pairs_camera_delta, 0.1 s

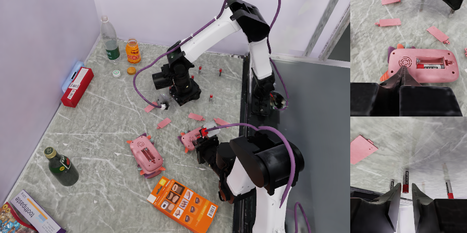R 77 -81 1061, 17 47 86, -56 -67 48, 20. L 69 90 938, -50 -56 66, 86 -41 30, 0. Camera 850, 1 -59 -81

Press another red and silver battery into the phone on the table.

R: position x=+1 y=-1 z=-2 rotation rx=+0.0 ry=+0.4 rz=-0.3 grip=-20 | L: position x=+1 y=+5 z=+3 rotation rx=-1.5 ry=+0.5 rz=-0.1
